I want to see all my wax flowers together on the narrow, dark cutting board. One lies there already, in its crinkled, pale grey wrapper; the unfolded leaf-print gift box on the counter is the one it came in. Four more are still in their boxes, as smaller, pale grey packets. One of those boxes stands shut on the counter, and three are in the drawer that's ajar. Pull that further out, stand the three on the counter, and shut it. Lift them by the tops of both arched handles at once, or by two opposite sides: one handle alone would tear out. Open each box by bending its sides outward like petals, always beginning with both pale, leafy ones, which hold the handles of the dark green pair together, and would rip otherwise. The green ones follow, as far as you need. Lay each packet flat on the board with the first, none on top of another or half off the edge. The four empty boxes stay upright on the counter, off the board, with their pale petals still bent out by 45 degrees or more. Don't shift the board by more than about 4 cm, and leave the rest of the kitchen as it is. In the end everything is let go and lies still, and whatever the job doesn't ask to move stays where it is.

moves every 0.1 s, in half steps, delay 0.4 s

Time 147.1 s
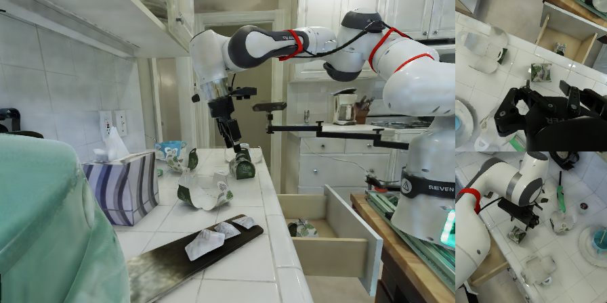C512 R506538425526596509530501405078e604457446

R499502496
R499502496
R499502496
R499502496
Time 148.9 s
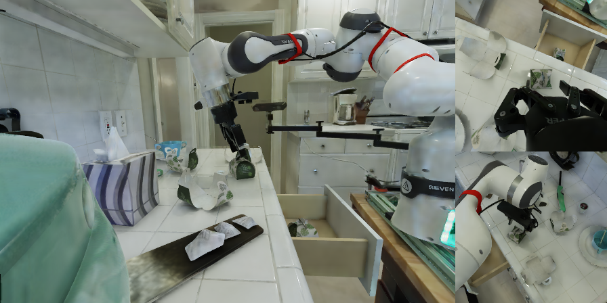C512 R512544426536593510530499405078e601458445

R511498515509500486500
R508492514507500490500
R504488513507500493500
R502488511507500493500
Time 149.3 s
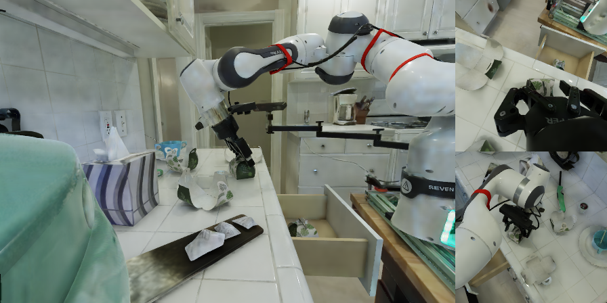C512 R518551427550585514531498405078e595460444

R501488510507500493500
R501486510507500493500
R500488508506500495469
R497490503504498496469
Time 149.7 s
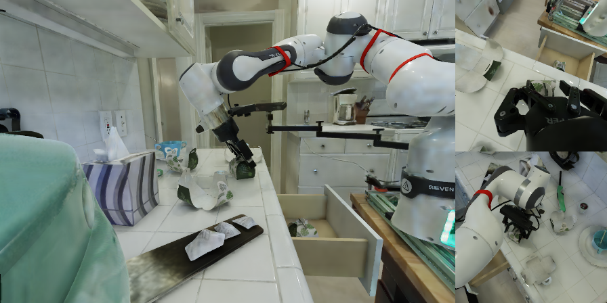C512 R519551427551585514531497405078e594460444

R501492501501498504473
R504496502497500511483
R511500503492500527484
R515504502486500540484
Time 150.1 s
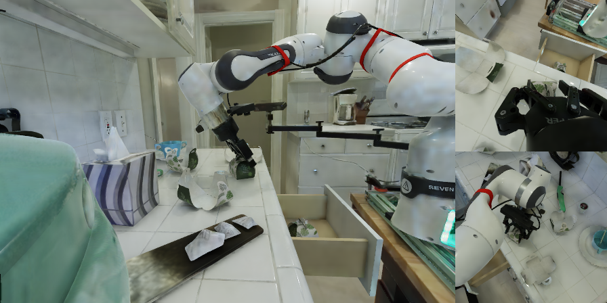C512 R519550429553583516530499405064e593459443

R525504504482500552484
R528506507482498557490
R525508504482496560490
R519508496481496562490
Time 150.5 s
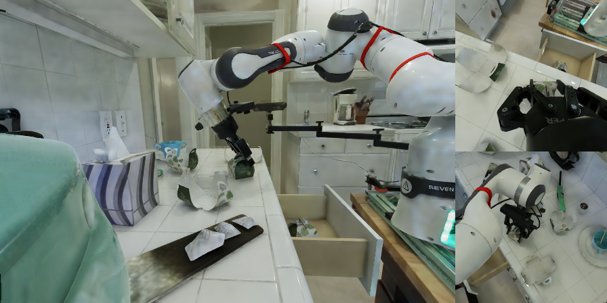C512 R518549429548587515530500405064e599457444

R512508489481498564490
R505504487480498567490
R501502486479498569490
R496500484479498569490
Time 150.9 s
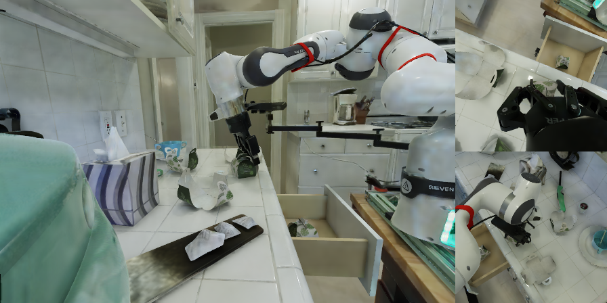C512 R523550432528596508530499405063e619458448

R494494481479500571490
R491490481479500571490
R491490481479500571490
R491488481479500569490e651614445
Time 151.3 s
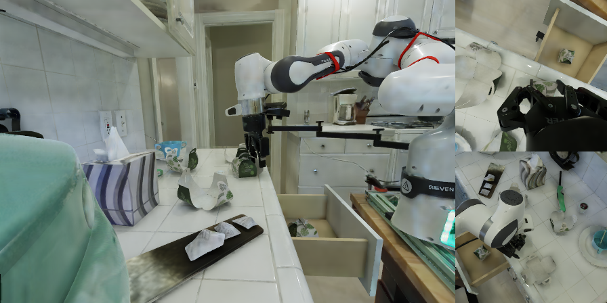C512 R527554433505600500530499405063e641465449

R488480481485500555490e611580452
R488476484487500553490
R491482487489500553490
R491482487493500545490e573548452
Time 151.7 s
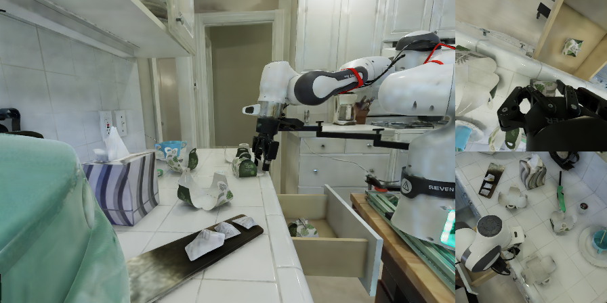C512 R528557433478597491531498405063e660476445

R492482488493502542490e564540452
R492482488493502539490
R492484488497500532490
R493484490499500528490e534516472
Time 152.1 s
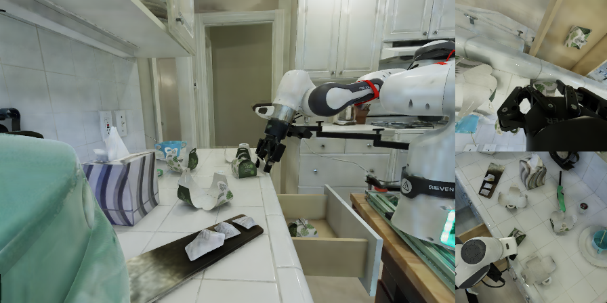C512 R528557433457589483531497405063e673484439

R493484490501500521490e523510478
R493484490502500514490
R496484490504500510490
R498484491505500509490
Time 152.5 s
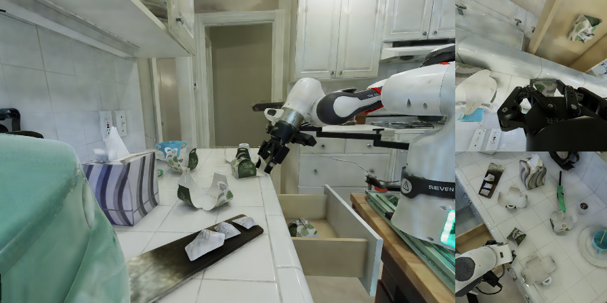C512 R528557433447582480531497405063e678486435

R498484491505500509490
R498484491505500509490
R498484491505500509490
R498484491505500509490
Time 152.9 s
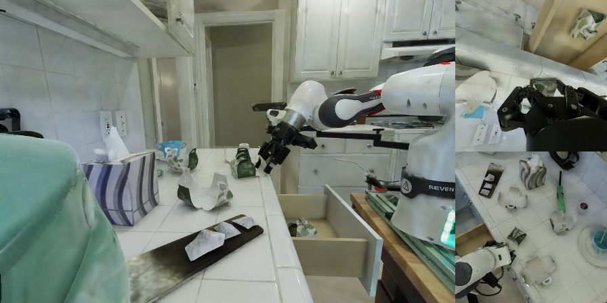C512 R528557432445581479530496405063e679487434

R498484491505500509490
R498484491505500509490
R498484491505500509490
R498484491505500509490
R498484491505500509490
R498482491505500509515
R499480490507500510515
R493472490507500510515
R485452492508500512507e505478493
R457414488508500512500e486466508
R431378482508500512500
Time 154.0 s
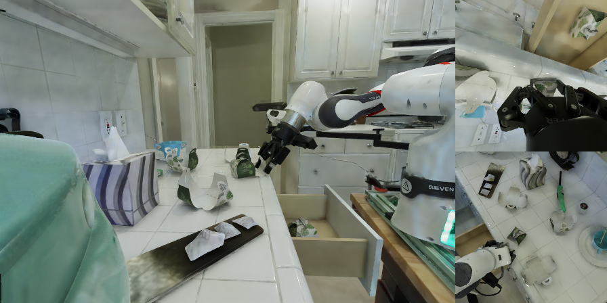C512 R528559432445581479530496405072e679487434

R405382474507502513500
R392406469507502510500
R389436472505502509500
R396460479505504512500
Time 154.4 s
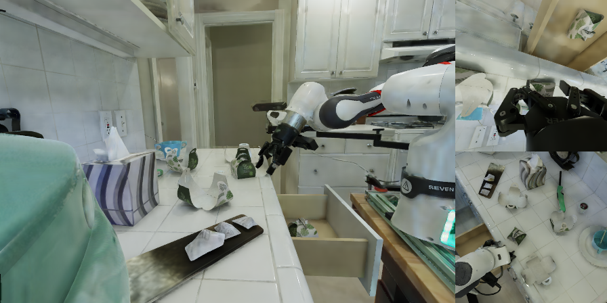C512 R525553430445581478531496405078e675484437

R404476488507504513500
R428484496505506514500
R449486501504506516500
R466478504504506516500
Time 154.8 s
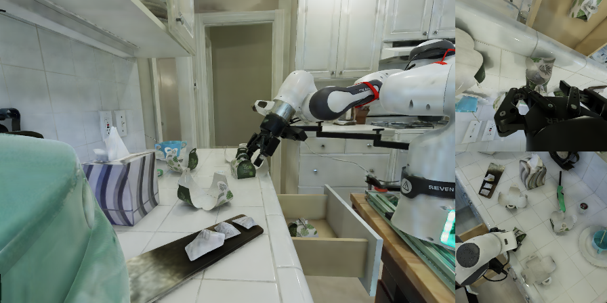C512 R514550424447582478533496406078e665481443

R474470505504506516500
R479462503502506517500
R477456502501506516500
R479456501501504516469
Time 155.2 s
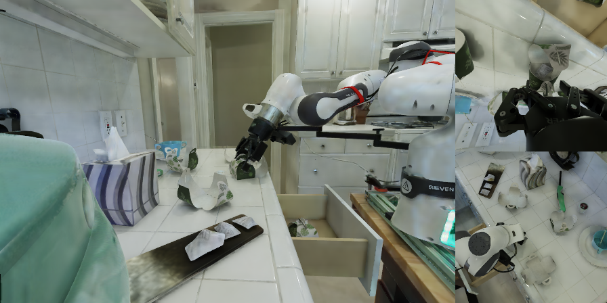C512 R507554423448583479533497406078e656481449

R479454501501504516469
R476454498504504510472
R479460498506504500482
R480470496511502482488
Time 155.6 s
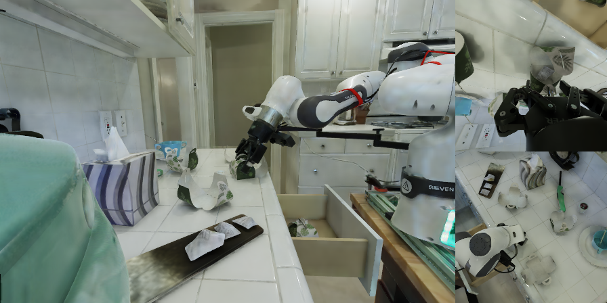C512 R507554424447582480532498405070e656481449

R482480495515502467488
R477484496517502457488
R475484496520502451490
R475486499520502448490
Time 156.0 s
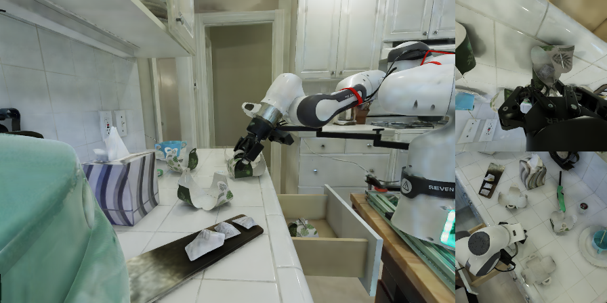C512 R505551424446582481531499405059e653479449

R477488502520502448490
R480492505520502448490
R484494506520502448490
R487496507520502448490
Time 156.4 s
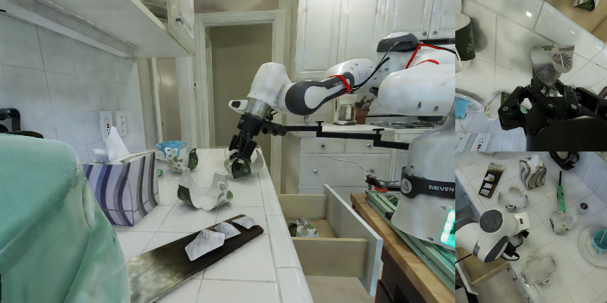C512 R502551422466593487532499405059e640471451

R490498507519502447490
R491504508518502445490
R491508508518504445490
R493510507516504447490
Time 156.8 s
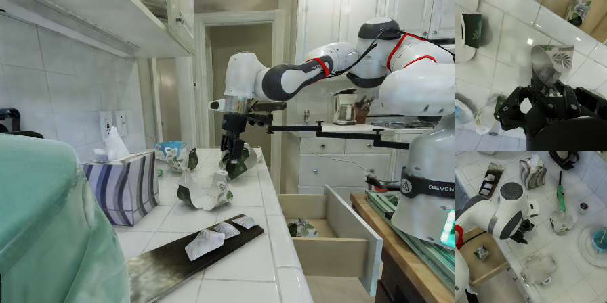C512 R499551421490599497532500405059e620461449

R497510506515504445490
R504506504510502458490
R506508503507502458490
R511512503507502455490
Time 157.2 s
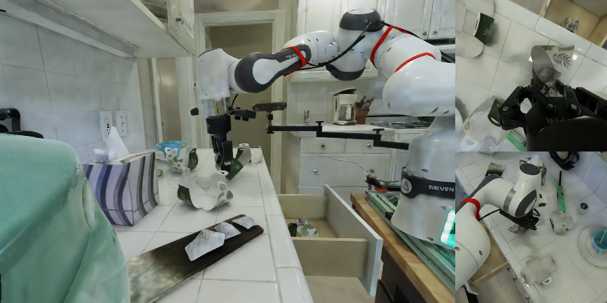C512 R497552421515599507532502405059e600456444

R517514503504502461490
R516516499501500463490
R519518496499500463490
R521518497497500467490
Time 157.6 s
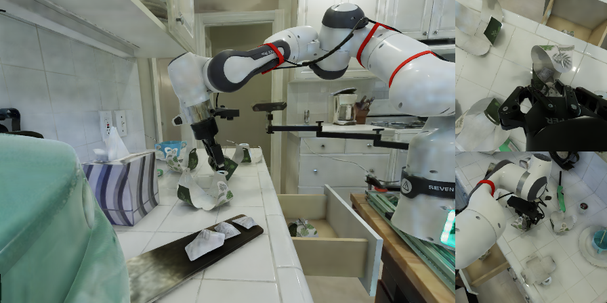C512 R494553421533593515531504405059e585456437

R521522494494500470490
R523524492491500476490
R526526493489500480490
R527526491488498484490
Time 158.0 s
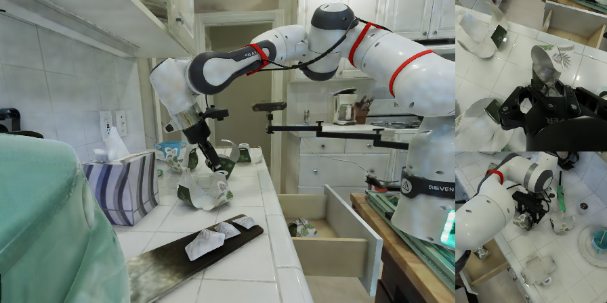C512 R493553422544587520530507405059e575458431

R530526491488498484490
R530526491488498484490
R524524491489500488490
R514518492493500493490
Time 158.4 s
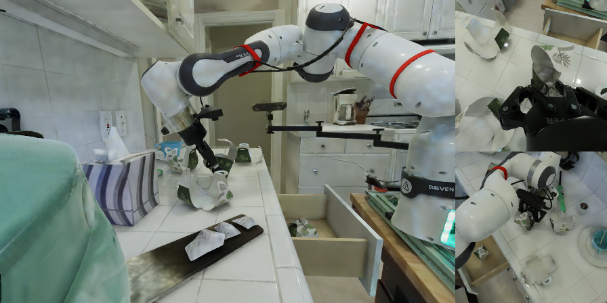C512 R492552422547586522530508405059e572460429

R506510495
R503508494
R503508494
R502508496
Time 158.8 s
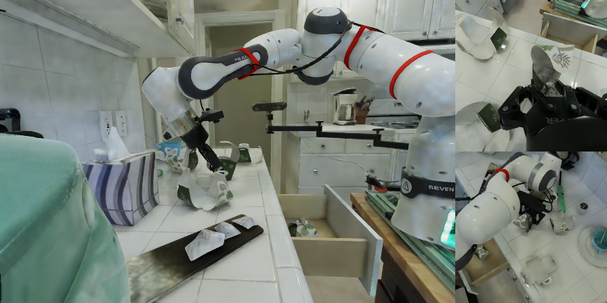C512 R496554422552583518531501405059e571461430

R500508497
R500508497
R500508497
R500508497
